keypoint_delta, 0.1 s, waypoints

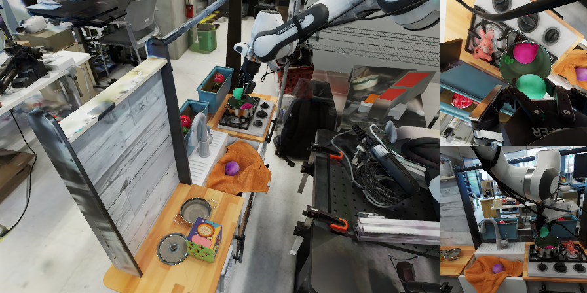R 101 571 1006, -22 97 5, 18 10 -98, 61. Camera 883, 0 66 75, 100 -1 0

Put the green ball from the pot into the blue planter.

R494481482502498476482495554
